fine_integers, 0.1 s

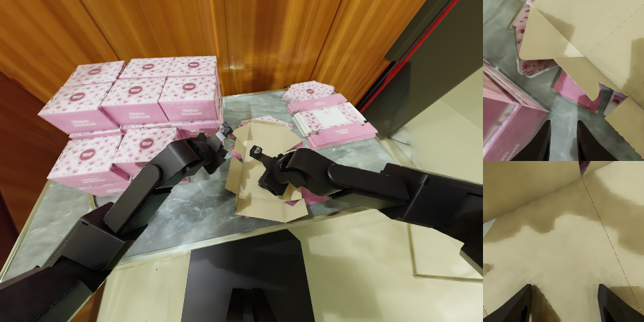R 409 -53 19, 22 33 -92, 84 -55 1, 51. L 489 86 67, 60 -41 -69, -73 -63 -25, 21. Base. Camera 220 25 457, 50 0 -86, 0 -100 0
40888,-5317,1931,-25571,-13840,-5338,5130,48870,8590,6676,24832,-12986,11904,2070,0,0,0

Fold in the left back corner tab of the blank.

40793,-5495,1462,-25667,-13861,-5056,5240,48847,8595,6694,24814,-13327,11913,2092,0,0,-9
